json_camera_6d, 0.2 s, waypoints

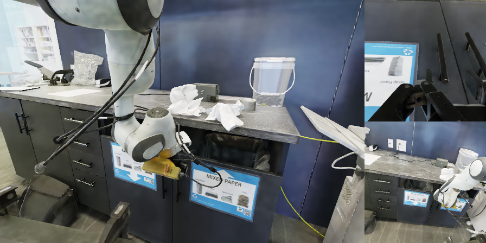R -31 230 778, 13 76 64, -92 -14 35, 50. Camera 226, 2 -95 -32
{"arm": {"position": [-0.031, 0.230, 0.778], "rotation": [-0.357, 0.636, -0.684, -0.925, -0.139, 0.354], "gripper": 0.050}}

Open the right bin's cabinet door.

{"arm": {"position": [-0.022, 0.260, 0.817], "rotation": [-0.358, 0.626, -0.693, -0.925, -0.136, 0.355], "gripper": 0.050}}
